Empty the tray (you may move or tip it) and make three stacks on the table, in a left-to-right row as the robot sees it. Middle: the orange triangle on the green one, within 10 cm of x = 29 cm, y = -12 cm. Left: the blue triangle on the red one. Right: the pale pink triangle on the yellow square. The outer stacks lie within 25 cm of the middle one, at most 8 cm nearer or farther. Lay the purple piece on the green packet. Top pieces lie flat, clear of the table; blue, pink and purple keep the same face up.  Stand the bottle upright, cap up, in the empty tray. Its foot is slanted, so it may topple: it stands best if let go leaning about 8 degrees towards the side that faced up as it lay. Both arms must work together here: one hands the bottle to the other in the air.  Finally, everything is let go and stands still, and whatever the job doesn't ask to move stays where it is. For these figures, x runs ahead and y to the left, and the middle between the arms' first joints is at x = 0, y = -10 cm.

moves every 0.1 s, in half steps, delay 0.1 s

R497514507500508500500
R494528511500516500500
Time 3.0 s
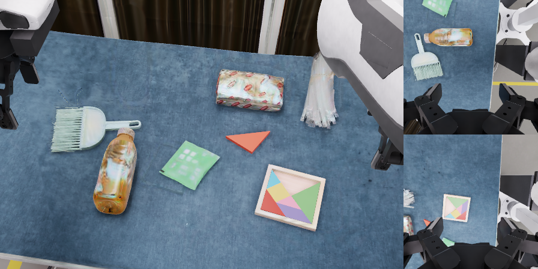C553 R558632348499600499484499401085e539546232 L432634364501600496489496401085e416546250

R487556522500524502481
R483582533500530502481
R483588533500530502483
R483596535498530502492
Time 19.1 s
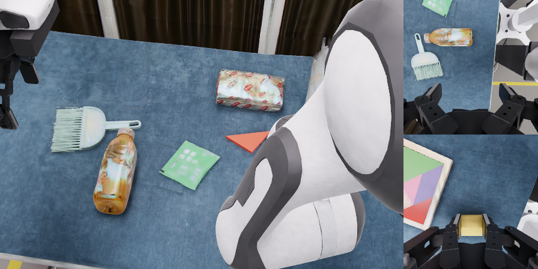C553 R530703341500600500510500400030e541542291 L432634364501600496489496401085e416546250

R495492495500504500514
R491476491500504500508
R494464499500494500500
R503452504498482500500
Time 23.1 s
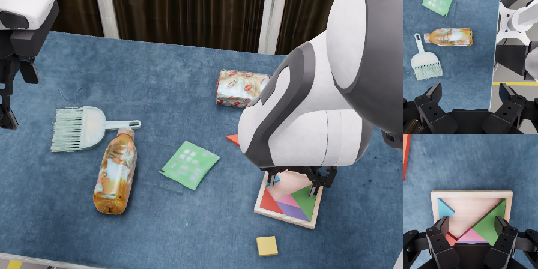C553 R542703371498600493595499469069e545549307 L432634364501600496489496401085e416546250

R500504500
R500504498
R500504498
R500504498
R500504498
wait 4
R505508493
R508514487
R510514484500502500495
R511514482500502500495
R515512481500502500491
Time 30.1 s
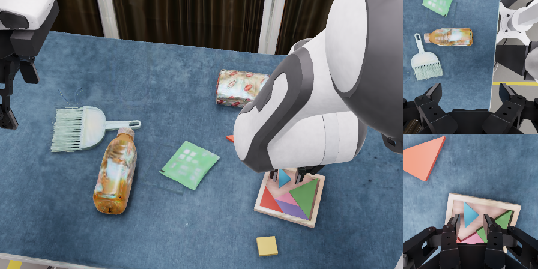C553 R540701376501600500599499486036e545549306 L432634364501600496489496401085e416546250

R502524510
R502518512
R502516514
R502516514
R502516514
R502516514
R502516514
R502516514
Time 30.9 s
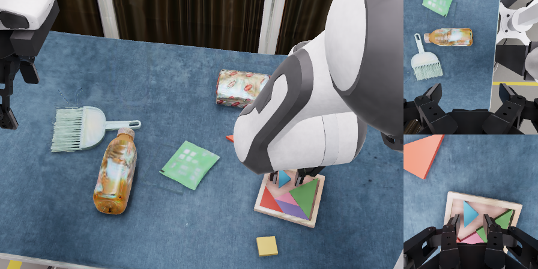C553 R540702375501600499599499487036e545549307 L432634364501600496489496401085e416546250

R502516512
R502516510
R499516506
R497514507
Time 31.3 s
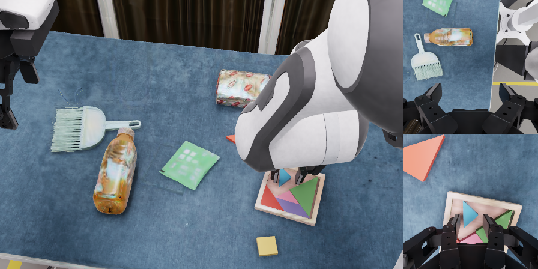C553 R540702376500600499599500488036e546549307 L432634364501600496489496401085e416546250

R497512505
R495508505
R494502503
R500500500
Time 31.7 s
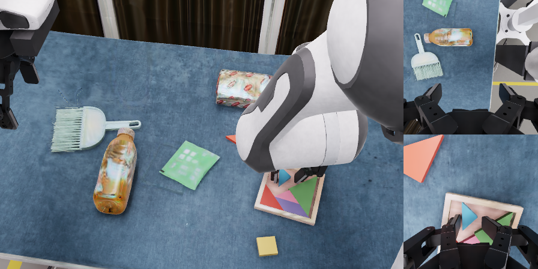C553 R540703376500600499599500489036e546550309 L432634364501600496489496401085e416546250

hold
hold
hold
R502500498500502500464
R502498498500502500464
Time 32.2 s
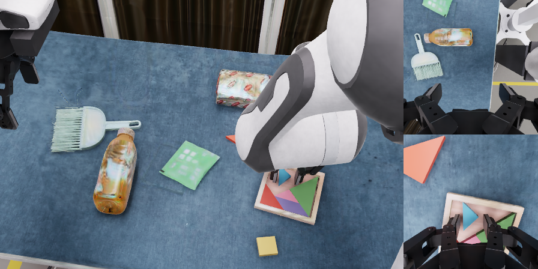C553 R540703377500600500599500489035e546550309 L432634364501600496489496401085e416546250

R502496498500502500466
R497492492500500498475
R496480488500500498479
R496466484500500498479
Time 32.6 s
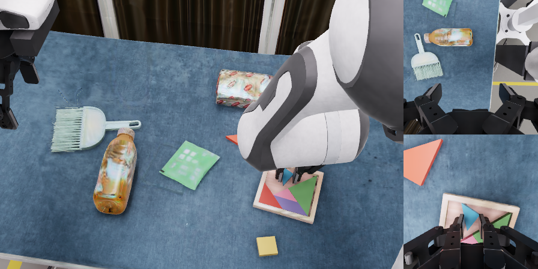C553 R541703377500600500599500488022e546550308 L432634364501600496489496401085e416546250

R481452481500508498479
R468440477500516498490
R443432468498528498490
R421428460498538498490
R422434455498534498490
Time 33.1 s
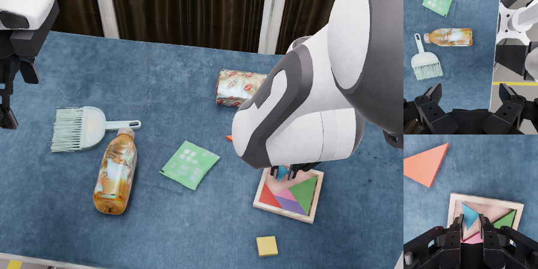C553 R537700378499600501598501482022e545549306 L432634364501600496489496401085e416546250

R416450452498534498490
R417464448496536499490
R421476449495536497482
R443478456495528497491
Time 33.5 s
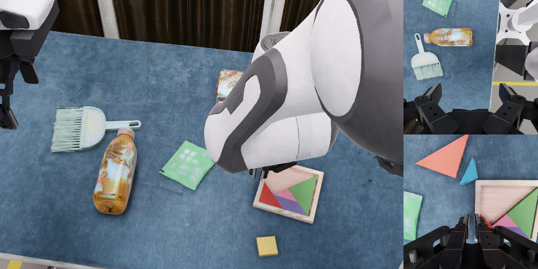C553 R524697375499600501595501467006e541547303 L432634364501600496489496401085e416546250

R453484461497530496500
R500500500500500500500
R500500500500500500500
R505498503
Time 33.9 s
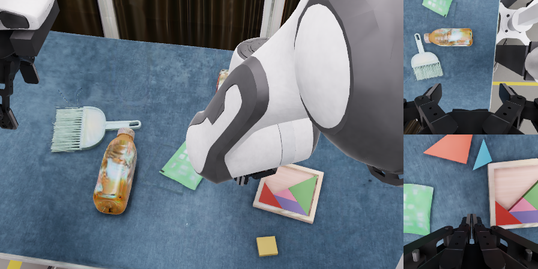C553 R518697372499600500592501460001e539547303 L432634364501600496489496401085e416546250

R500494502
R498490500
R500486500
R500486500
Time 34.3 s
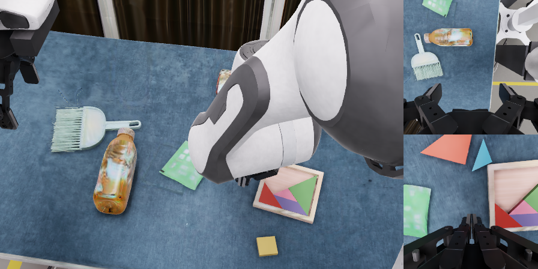C553 R518699373498600500592501461002e539548304 L432634364501600496489496401085e416546250

R500486500
R500486498
R500488498
R499488496
R501492494
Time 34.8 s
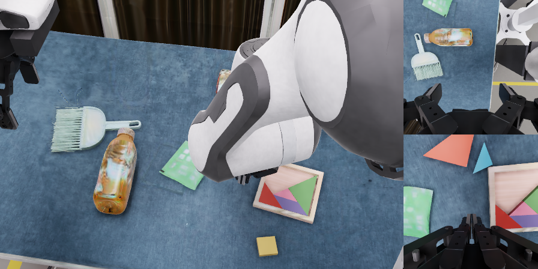C553 R518698374498600501592502461002e539547304 L432634364501600496489496401085e416546250

R501496492
R502498490
R502500488
R502500490
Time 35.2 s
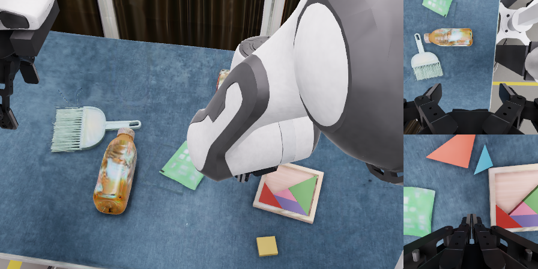C553 R518697374498600501592502461002e539547303 L432634364501600496489496401085e416546250

R501500494
hold
hold
hold
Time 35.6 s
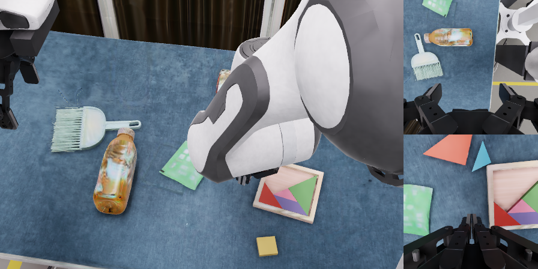C553 R518697373499600501592501460002e539547302 L432634364501600496489496401085e416546250

hold
R509490517500508500499
R519478533500516500499
R533478560500524500499
R545482580500528498499
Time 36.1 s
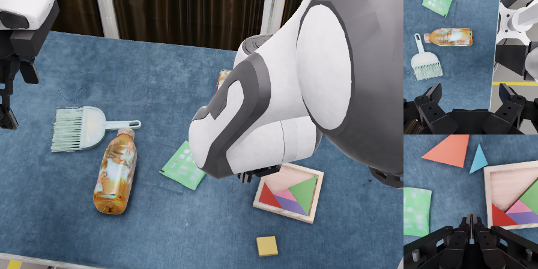C553 R520696374499600500590501457002e539547302 L432634364501600496489496401085e416546250

R551492593500532498499
R538504575500524500499
R536522573498530500499
R536536573498536500499
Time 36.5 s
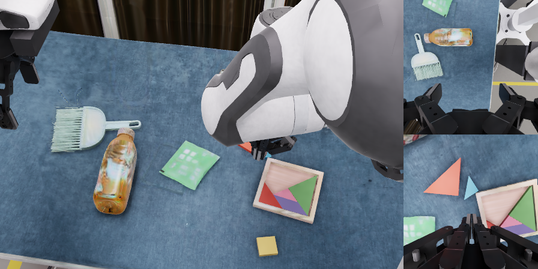C553 R527691384500600502584501446002e540547303 L432634364501600496489496401085e416546250

R528546564498536498499
R523552555498532498499
R512550541496522499499
R503546530498512500499
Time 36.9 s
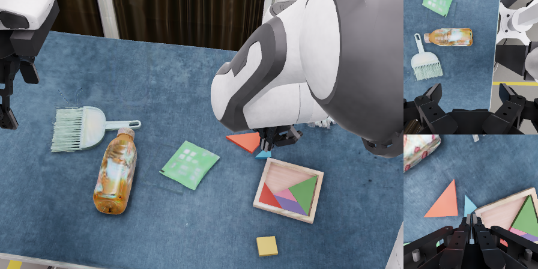C553 R531694390500600501575501434002e541550308 L432634364501600496489496401085e416546250

R499540522498508500499
R497536521
R499532520
R499532520
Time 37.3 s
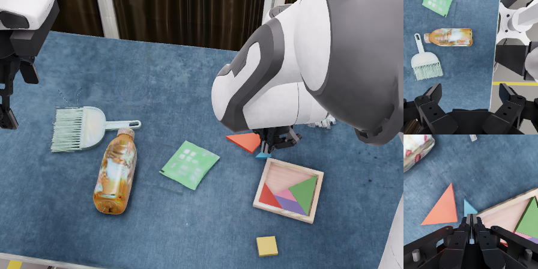C553 R531697391500600500573500431002e541552311 L432634364501600496489496401085e416546250

R499532520
R499532520
R502530524
R504528526
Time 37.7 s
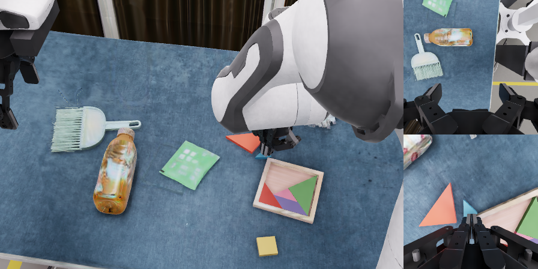C553 R531699391500600499572499431002e541553312 L432634364501600496489496401085e416546250

R511526531
R517524534
R524522539
R528522540
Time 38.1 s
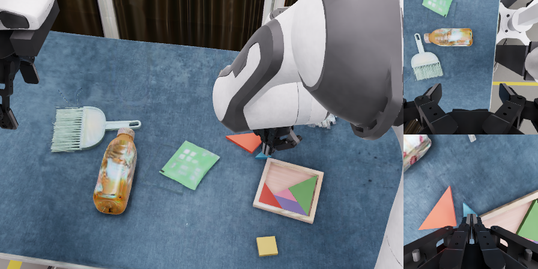C553 R532699392500600499572499431002e541553313 L432634364501600496489496401085e416546250

R533522542
R537522541
R536524539
R536524537
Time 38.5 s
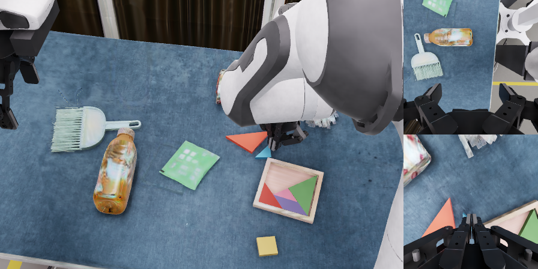C553 R536699395500600500571500429002e542554315 L432634364501600496489496401085e416546250

R527524532
R525522531
R522522527
R520520527
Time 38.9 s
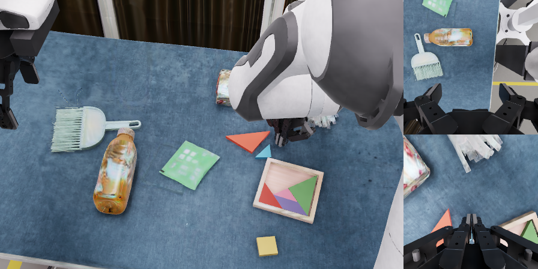C553 R540700398500600501571500429002e543555316 L432634364501600496489496401085e416546250

R522520527
R522520527
R520522523
R517522522
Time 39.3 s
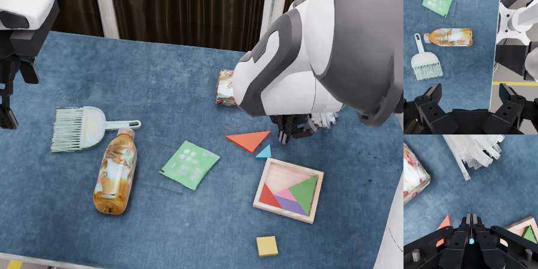C553 R542699399501600501571500429002e544556317 L432634364501600496489496401085e416546250

R515522520
R513522518
R511522517
R511520517
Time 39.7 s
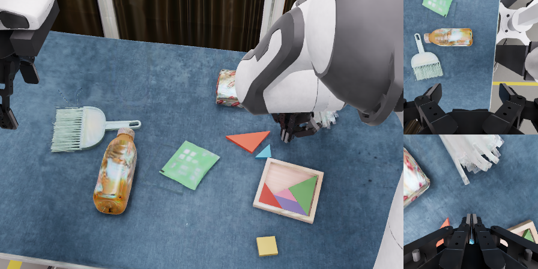C553 R543700400501600501571500429002e545556317 L432634364501600496489496401085e416546250

R508520515
R508518513
R503516510
R499508506
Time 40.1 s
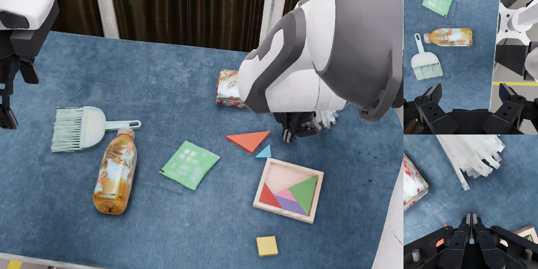C553 R544701401500600500571500430002e545557319 L432634364501600496489496401085e416546250

R496502503
R496496501
R498494498
R500494498
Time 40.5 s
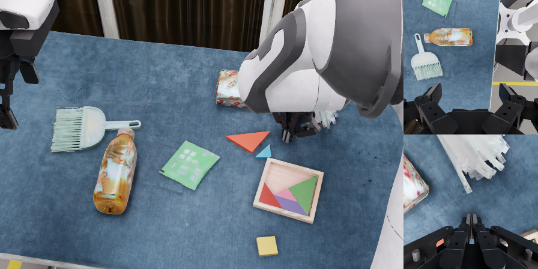C553 R544703402500600500572500430002e546559320 L432634364501600496489496401085e416546250

R501496496
R501496496
R501496496
R501496496
R501496496
R501496496
R501478494
R500460490
R490448477500492500499
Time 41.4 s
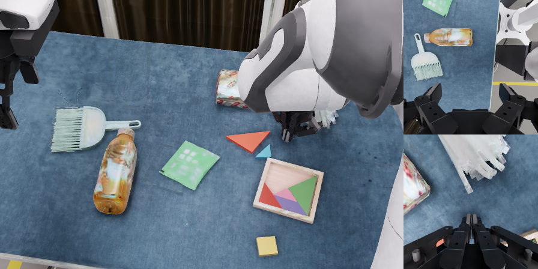C553 R544702403500600500572500430002e546558319 L432634364501600496489496401085e416546250

R478442463500484500499
R461452441500476500499
R448462423500472498499
R447472419500472498499
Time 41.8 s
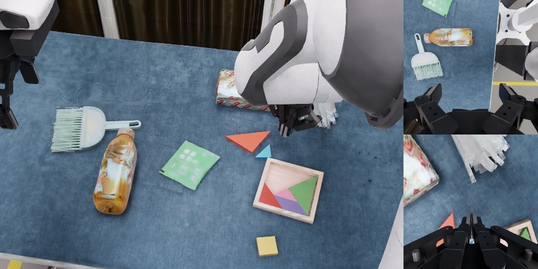C553 R540695400499600500576501435002e545554314 L432634364501600496489496401085e416546250

R445488415500472498499
R443500418502472498499
R439512418504472497499
R452512439506478499499
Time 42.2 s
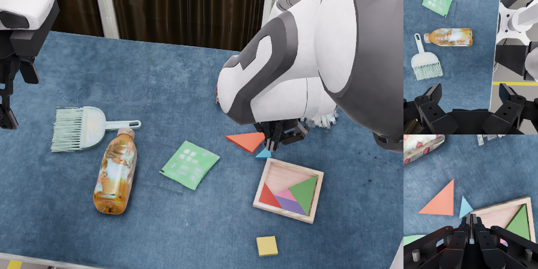C553 R532693388500600498584499446002e543550308 L432634364501600496489496401085e416546250

R455520444506474499499
R460524450506468501499
R468528462506468501499
R475530471506472501499
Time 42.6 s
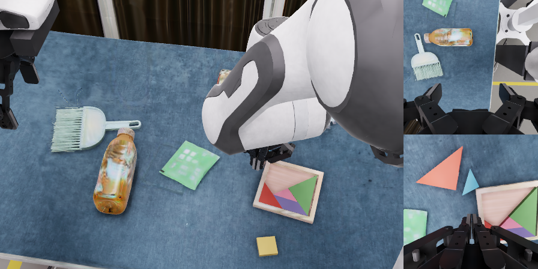C553 R525696379500600498591499458002e541548305 L432634364501600496489496401085e416546250

R486528486506480499499
R491528497506488501499
R494526503506494501499
R495528507504496501499
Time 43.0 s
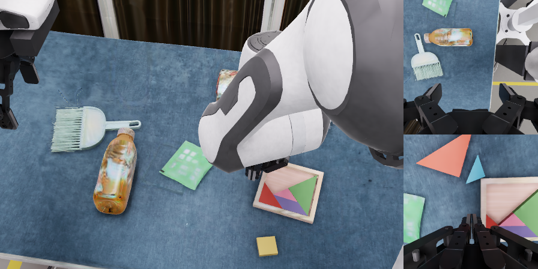C553 R523699376501600498594499466002e541548305 L432634364501600496489496401085e416546250

R501524504
R507522503
R516518502
R522516501
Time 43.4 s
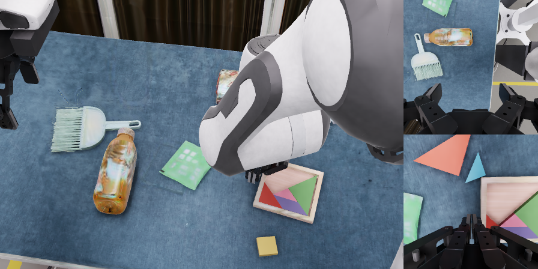C553 R523700375501600498594499467002e541549306 L432634364501600496489496401085e416546250

R530516497
R536514495
R539512492
R541510492506498501499
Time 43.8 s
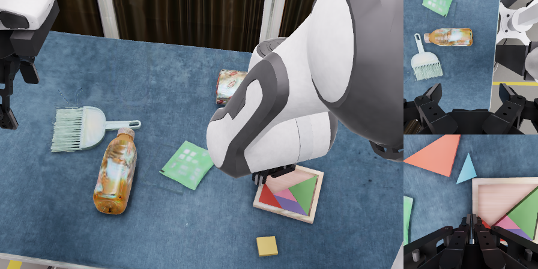C553 R527701375501600498594499467002e542549306 L432634364501600496489496401085e416546250

R539508490
R540508486
R536508484
R534508485
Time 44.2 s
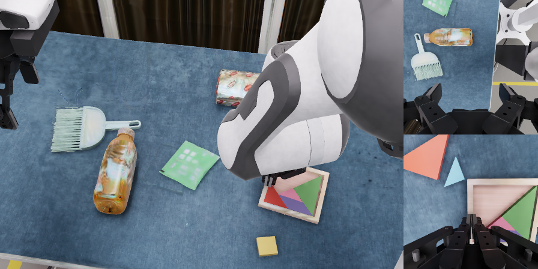C553 R532701374500600499595499467002e544549306 L432634364501600496489496401085e416546250

R521500489
R511492492
R503478495
R498464498
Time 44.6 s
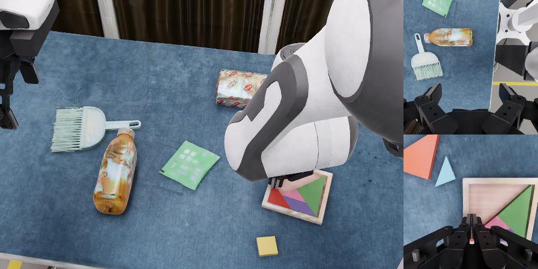C553 R535701373501600499595499468002e544548305 L432634364501600496489496401085e416546250

R498468498
R497476494
R499486492
R500494490
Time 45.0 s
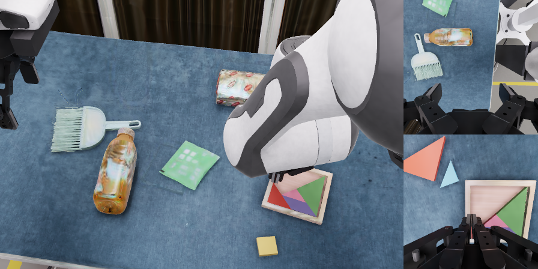C553 R534697374501600501595499468002e544546302 L432634364501600496489496401085e416546250

R501498492
R501498492
R501498494
R499496496
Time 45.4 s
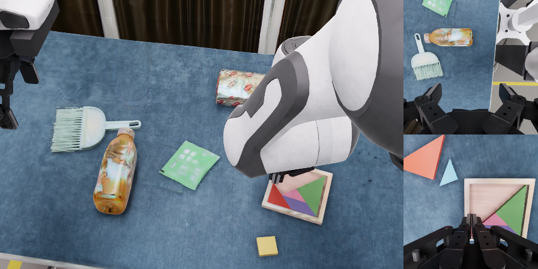C553 R534697373500600501595500468002e544546301 L432634364501600496489496401085e416546250

hold
hold
hold
hold
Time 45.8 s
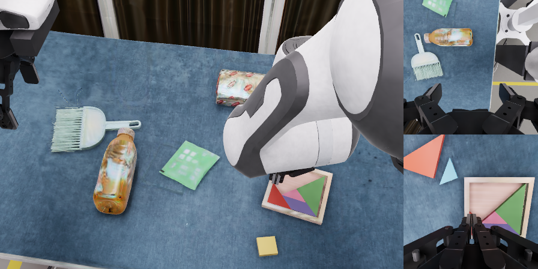C553 R534696373500600501595500468002e544546300 L432634364501600496489496401085e416546250

hold
hold
R500506512500502500527
R501512522500504500527
R501518534500504500524
